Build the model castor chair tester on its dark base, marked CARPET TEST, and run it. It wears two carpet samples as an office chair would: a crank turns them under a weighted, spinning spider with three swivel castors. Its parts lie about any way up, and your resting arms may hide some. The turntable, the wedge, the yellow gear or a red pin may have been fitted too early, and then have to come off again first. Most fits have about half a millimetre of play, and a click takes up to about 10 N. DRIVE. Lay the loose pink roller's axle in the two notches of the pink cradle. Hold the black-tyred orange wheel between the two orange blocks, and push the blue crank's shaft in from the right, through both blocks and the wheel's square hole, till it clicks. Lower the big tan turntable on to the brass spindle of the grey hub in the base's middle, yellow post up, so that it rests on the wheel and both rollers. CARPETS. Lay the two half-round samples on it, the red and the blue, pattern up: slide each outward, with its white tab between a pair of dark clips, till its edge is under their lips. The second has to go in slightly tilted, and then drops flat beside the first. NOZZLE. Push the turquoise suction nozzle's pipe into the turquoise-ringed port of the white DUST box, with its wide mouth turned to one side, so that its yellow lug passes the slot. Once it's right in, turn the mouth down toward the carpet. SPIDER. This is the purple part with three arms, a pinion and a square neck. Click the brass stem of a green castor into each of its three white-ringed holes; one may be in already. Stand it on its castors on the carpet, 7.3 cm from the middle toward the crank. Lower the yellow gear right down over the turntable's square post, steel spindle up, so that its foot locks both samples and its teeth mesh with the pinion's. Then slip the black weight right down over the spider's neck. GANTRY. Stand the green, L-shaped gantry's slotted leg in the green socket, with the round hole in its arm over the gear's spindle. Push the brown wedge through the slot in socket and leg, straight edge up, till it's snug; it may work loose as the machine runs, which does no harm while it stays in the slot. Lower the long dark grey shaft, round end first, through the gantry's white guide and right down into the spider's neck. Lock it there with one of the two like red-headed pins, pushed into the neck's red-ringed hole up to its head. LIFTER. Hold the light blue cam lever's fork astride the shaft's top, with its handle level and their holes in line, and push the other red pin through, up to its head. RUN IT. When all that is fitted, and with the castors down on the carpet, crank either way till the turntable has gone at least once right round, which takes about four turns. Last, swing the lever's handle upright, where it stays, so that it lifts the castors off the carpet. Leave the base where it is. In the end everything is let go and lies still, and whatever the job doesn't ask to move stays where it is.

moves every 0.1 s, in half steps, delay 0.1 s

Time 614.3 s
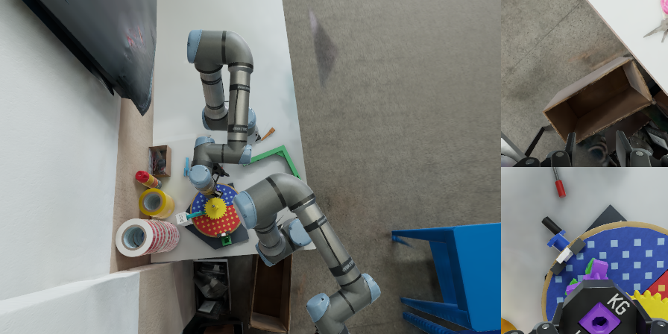C574 R459812304499600499588500452064 L576792174500600500443500418041

R500508500
R500508500
R500508500
R500508500
R500508500
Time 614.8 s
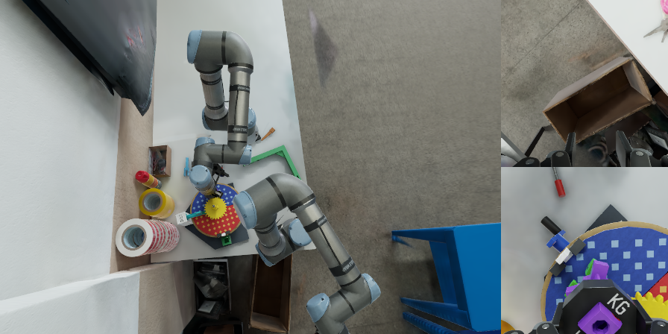C574 R459813304499600499588500452064 L576792174500600500443500418041

R500508500
R500508500
R500508500
R500508500
R500508500
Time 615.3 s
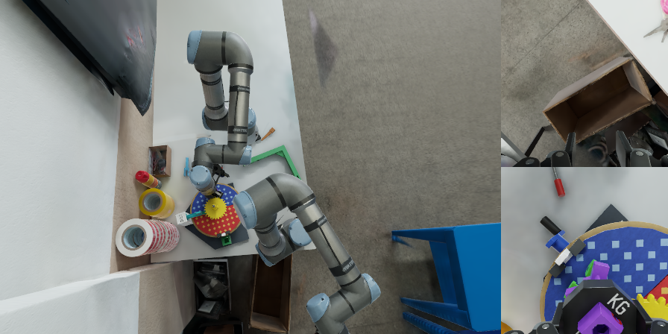C574 R459814304499600499588500452064 L576792174500600500443500418041

R500508500
R500508500
R500508500
R500508500
R500508500
